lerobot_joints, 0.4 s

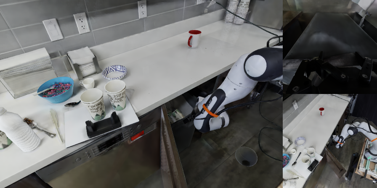R joints -16 78 7 -99 0 201 -16, 616 -87 -348, 42 0 -91, 1 100 0, 88. Camera 160 519 517, 67 -36 -65, -52 -85 -7
{"j1.pos": -16.1, "j2.pos": 77.8, "j3.pos": 7.2, "j4.pos": -98.7, "j5.pos": -0.2, "j6.pos": 201.0, "j7.pos": -15.9, "grip.pos": 100}

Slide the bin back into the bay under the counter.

{"j1.pos": -14.6, "j2.pos": 80.4, "j3.pos": 7.6, "j4.pos": -92.6, "j5.pos": 0.2, "j6.pos": 200.2, "j7.pos": -15.8, "grip.pos": 100}
